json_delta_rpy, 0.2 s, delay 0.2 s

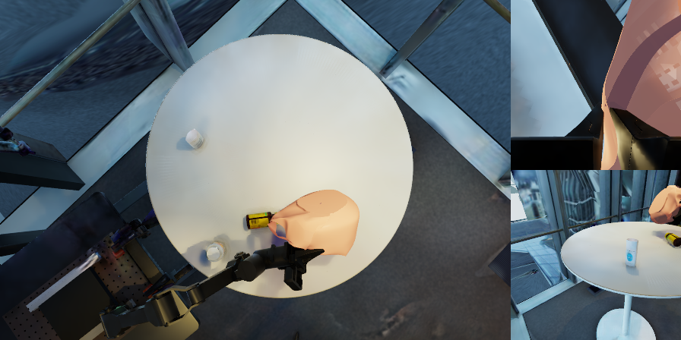R 600 -256 228, 76 -45 46, 65 50 -58, 3. Camera 554 -73 1185, 7 9 -99, 72 -70 -1

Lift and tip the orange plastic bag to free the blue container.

{"arm": {"position": {"x": 0.0, "y": -8.1, "z": -9.4}, "rotation": {"roll": 3.4, "pitch": -2.2, "yaw": 1.5}, "grip": 0.00}}
